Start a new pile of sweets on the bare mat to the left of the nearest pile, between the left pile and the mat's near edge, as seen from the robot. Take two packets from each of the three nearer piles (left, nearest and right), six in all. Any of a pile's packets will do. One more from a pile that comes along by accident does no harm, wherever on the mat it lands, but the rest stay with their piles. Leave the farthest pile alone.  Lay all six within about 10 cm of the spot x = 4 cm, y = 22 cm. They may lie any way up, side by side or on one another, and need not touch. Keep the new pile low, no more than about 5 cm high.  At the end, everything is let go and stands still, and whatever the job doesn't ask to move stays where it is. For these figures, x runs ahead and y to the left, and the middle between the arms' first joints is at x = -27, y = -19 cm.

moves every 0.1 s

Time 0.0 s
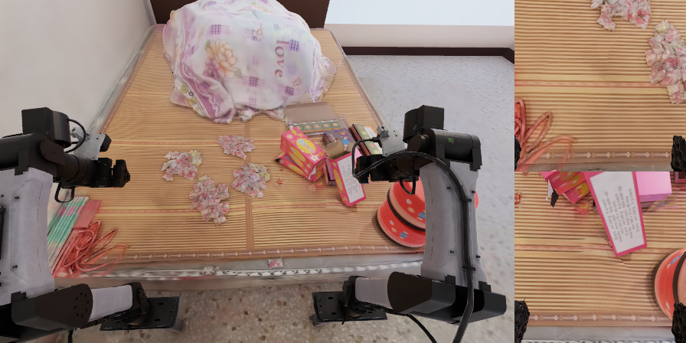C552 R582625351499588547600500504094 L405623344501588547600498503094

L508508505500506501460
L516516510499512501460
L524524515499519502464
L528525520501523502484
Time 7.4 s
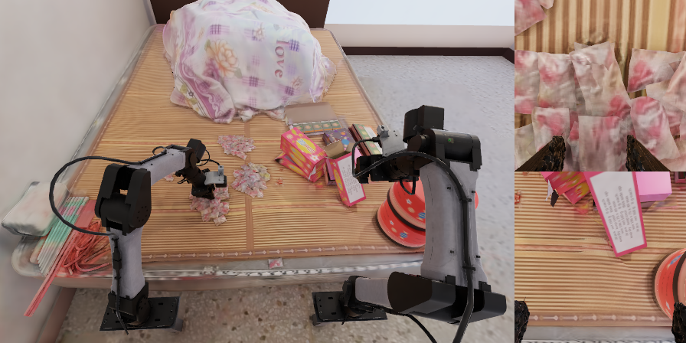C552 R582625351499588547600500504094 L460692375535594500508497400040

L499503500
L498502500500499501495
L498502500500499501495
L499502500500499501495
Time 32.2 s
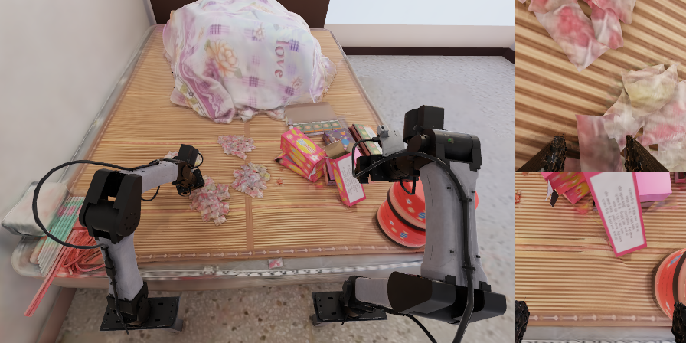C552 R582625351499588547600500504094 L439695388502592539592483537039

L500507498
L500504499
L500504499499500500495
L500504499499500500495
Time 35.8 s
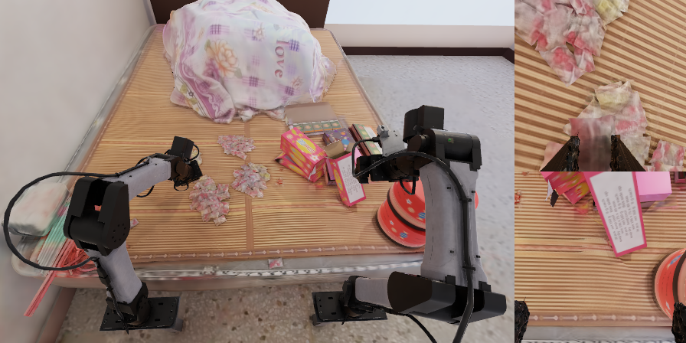C552 R582625351499588547600500504094 L440681390504587549591476534022

hold
hold
hold
hold
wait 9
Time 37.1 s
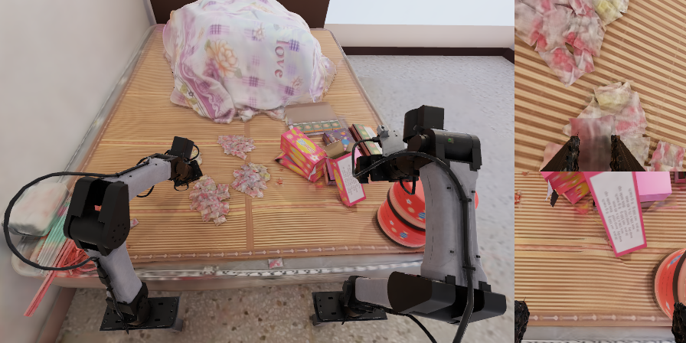C552 R582625351499588547600500504094 L440681390504587550591476534022

hold
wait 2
L489502493498499501500
L479502486497497502500
L468500479497495503500
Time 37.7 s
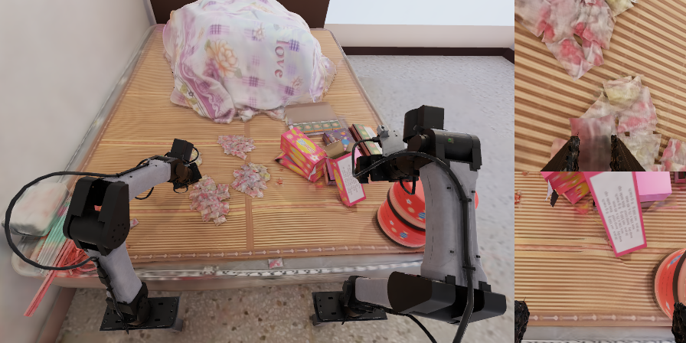C552 R582625351499588547600500504094 L439684388504588548591477535022

L459493477498494504500
L456485478499494505500
L469485485500496505500
L468490482498497506500
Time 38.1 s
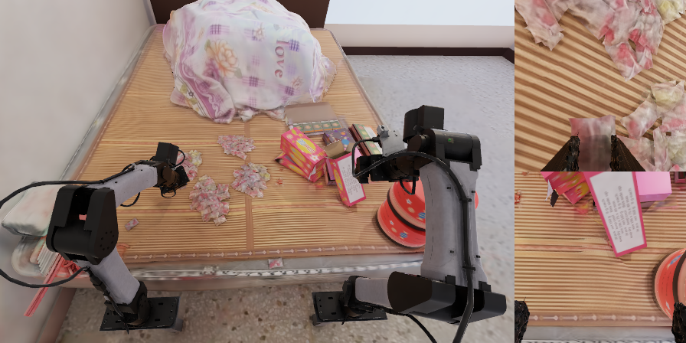C552 R582625351499588547600500504094 L428683383499588547588479542022

L465495476496496507500
L455496470494495507500
L461493474495495507500
L462492474495496507500
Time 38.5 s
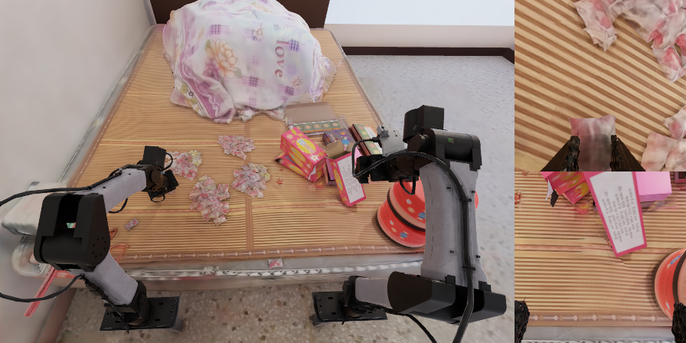C552 R582625351499588547600500504094 L417683377494589545586482547022

L462494472494496507500
L456496467493495507500
L463496471494496507500
L464497471494496507500
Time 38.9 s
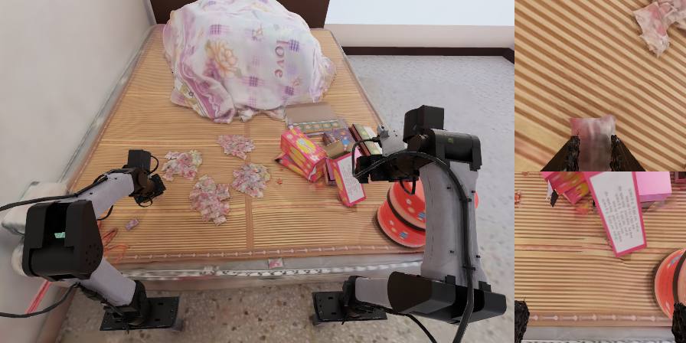C552 R582625351499588547600500504094 L407682371488590542584487553022

L464498470493497507500
L457500467492495507500
L465499471493496507500
L472506474494497506500
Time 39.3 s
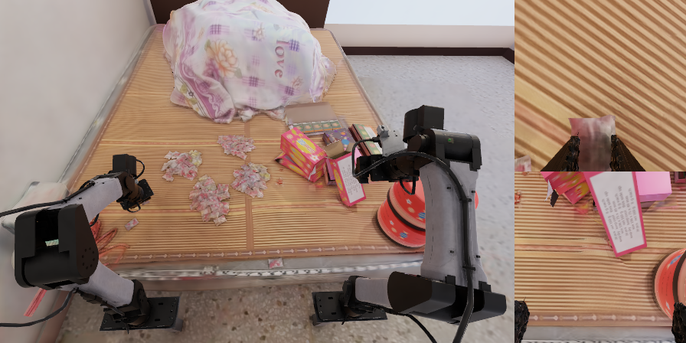C552 R582625351499588547600500504094 L396684364483591537581492558022

L477512476494499505500
L477515479495498505500
L477511486497498505500
L481506493499499505500
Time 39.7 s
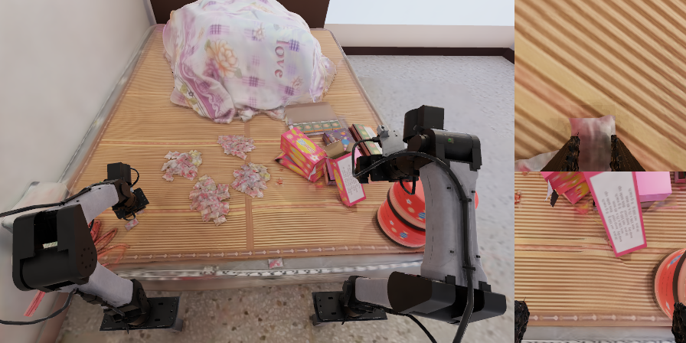C552 R582625351499588547600500504094 L391689358481593532580496560022

L486506497500500505500
L490509498500500504500
L492510498499500504500
L492510498499500503500
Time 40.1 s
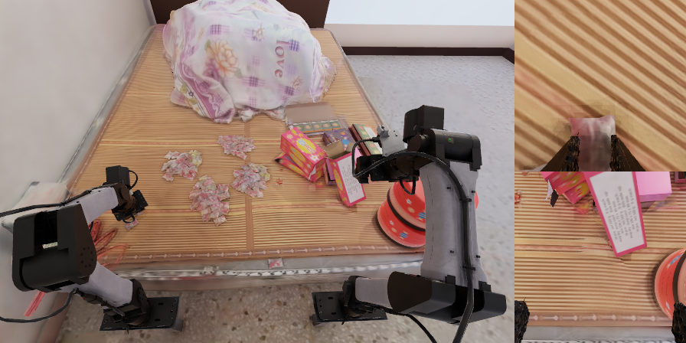C552 R582625351499588547600500504094 L390691358480592533580496560022

L492511498498500503500
L493512497498499503500
L493512497497499503500
L493509497497499503518
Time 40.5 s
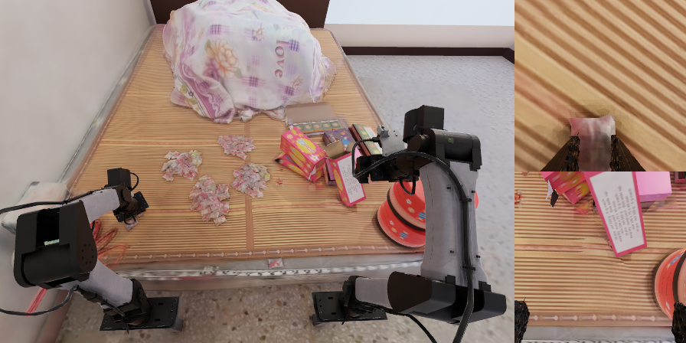C552 R582625351499588547600500504094 L390693358480592534580496559022

L493506497498499503518
L494504497498499503511
L494504496498499502500
L494503496497499502500
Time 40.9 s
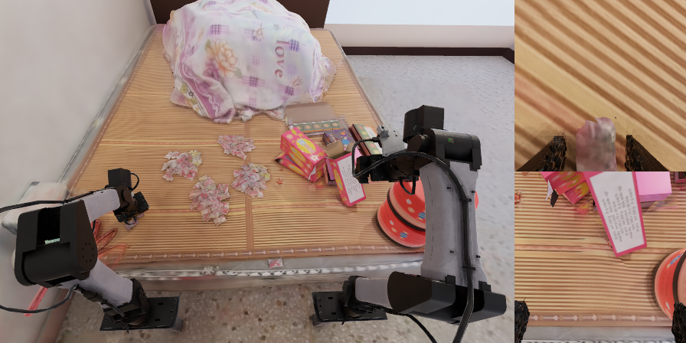C552 R582625351499588547600500504094 L389694358479592534580496560039

L494503496497499502500
L495503496497500502500
L496502497
L498500498
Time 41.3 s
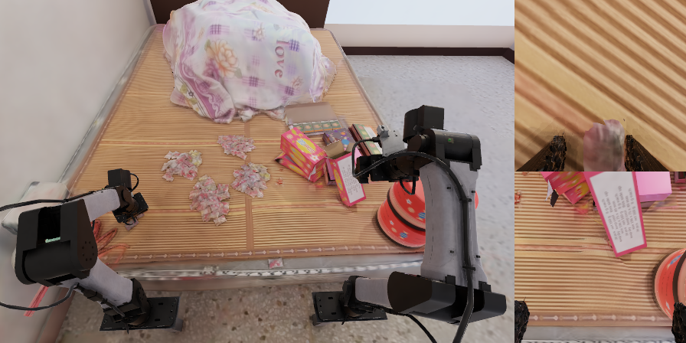C552 R582625351499588547600500504094 L388695357478592532580498560039

L499500498
hold
hold
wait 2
L501488500
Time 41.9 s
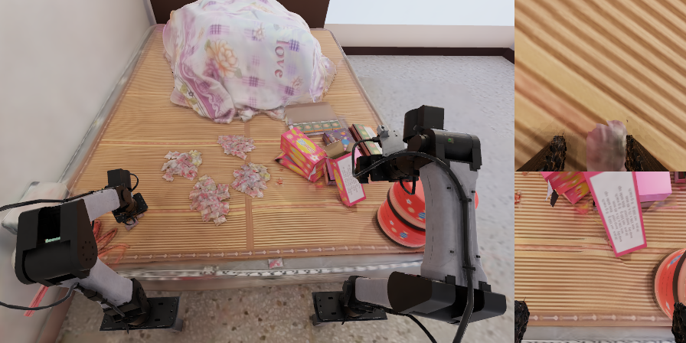C552 R582625351499588547600500504094 L388695357477592532580499560039

L501477500
L503463516502506501500
L505451531506511502500
L509456543508516503500
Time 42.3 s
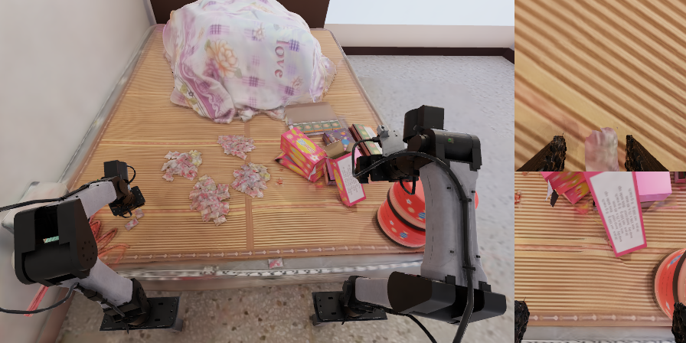C552 R582625351499588547600500504094 L387687362477591533583500556039

L513469545508520502500
L517486539506520500500
L518499539504521499500
L518499546507522499500
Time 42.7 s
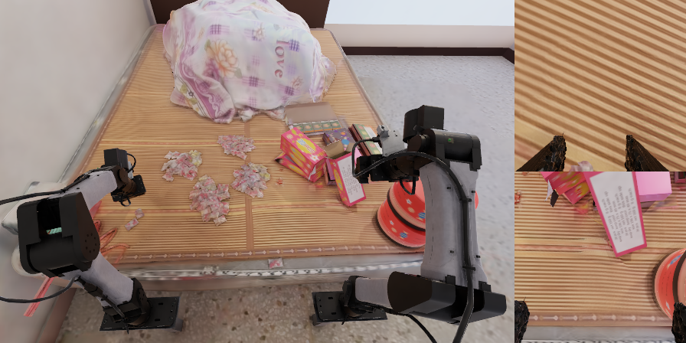C552 R582625351499588547600500504094 L388683372480590538591502542039

L518493550510521499500
L518489556513522499500
L518487560514523499500
L518487557514521498500
